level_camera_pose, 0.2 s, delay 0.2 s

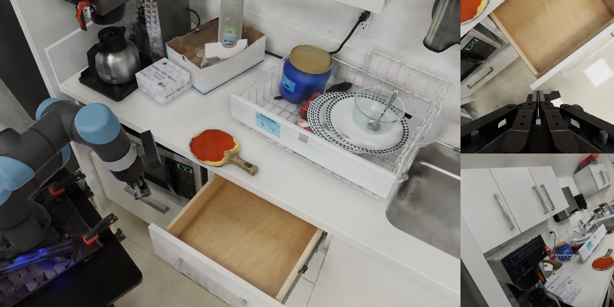R -214 847 624, 17 98 14, 33 8 -94, 1. Camera 1016, 0 75 66, 100 0 0
R447712406517598514533508406001

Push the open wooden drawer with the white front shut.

R461733382526593526554508416000
